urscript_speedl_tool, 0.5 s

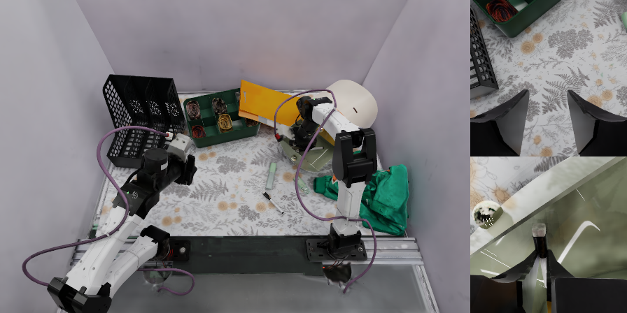R 265 894 573, -14 99 -2, -3 2 100, 10. L -169 743 416, 38 49 78, 90 0 -44, 45. Camera 955, -2 86 52, 100 2 0

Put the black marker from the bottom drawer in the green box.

speedl(in_tool([0.062, -0.039, -0.118, -0.48, 0.18, 0.61]), a=5) # right
rq_move(255) # right
speedl(in_tool([0.000, 0.000, 0.000, 0.00, 0.00, 0.00]), a=5) # left
rq_move(125) # left
